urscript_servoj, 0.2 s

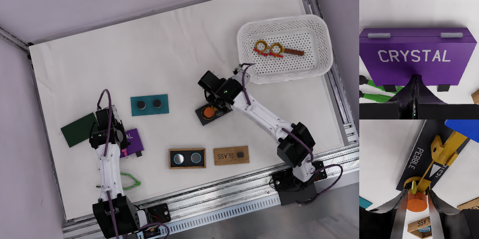R joints 33 121 103 -69 9 86, 343 -70 79, 12 -12 -99, -80 -60 -2, 23. L joints 0 100 68 -53 -2 -4, 291 309 55, 9 1 -100, 7 -100 -1, 0. Camera 219 108 1322, 8 -2 -100, -26 -97 0
servoj([0.5819, 2.1156, 1.7899, -1.2054, 0.1552, 1.5039]) # right
rq_move(188) # right
servoj([-0.0013, 1.7494, 1.1861, -0.9259, -0.0376, -0.0654]) # left
rq_move(255) # left

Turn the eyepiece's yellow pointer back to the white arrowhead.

servoj([0.5836, 2.1466, 1.8286, -1.2093, 0.1609, 1.4557]) # right
rq_move(185) # right
